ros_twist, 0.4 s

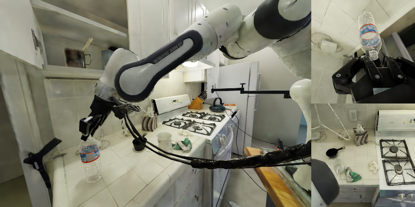R 777 326 203, 46 24 -85, -40 91 4, 27. Camera 375 531 376, 45 -88 -15, -89 -45 -3

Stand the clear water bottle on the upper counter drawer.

twist: {linear: {x: 0.001, y: 0.000, z: -0.027}, angular: {x: 0.00, y: 0.00, z: 0.01}}
gripper: {position: 0.000}
